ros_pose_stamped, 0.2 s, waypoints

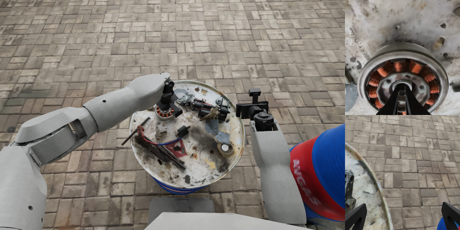R 587 -301 108, 77 -12 -63, -1 -99 17, 89. L 591 100 62, -1 0 -100, -62 79 0, 9. Base. Head 0 64. Camera 162 59 834, 45 1 -89, 1 -100 -1
right_pose: {position: {x: 0.5875, y: -0.3013, z: 0.1080}, orientation: {x: 0.903, y: 0.032, z: 0.422, w: 0.079}}
right_gripper: {position: 0.0892}
left_pose: {position: {x: 0.5906, y: 0.1001, z: 0.0617}, orientation: {x: 0.327, y: -0.945, z: 0.001, w: 0.004}}
left_gripper: {position: 0.0088}
base: {forward: 0.0000, left: 0.0000, turn_left: 0.000}
head: {pan: 0.000, tilt: 1.109}

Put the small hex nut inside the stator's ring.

right_pose: {position: {x: 0.5880, y: -0.3013, z: 0.1084}, orientation: {x: 0.902, y: 0.031, z: 0.422, w: 0.080}}
left_pose: {position: {x: 0.5906, y: 0.1001, z: 0.0597}, orientation: {x: 0.321, y: -0.947, z: -0.002, w: 0.001}}
left_gripper: {position: 0.0223}
head: {pan: 0.000, tilt: 1.112}
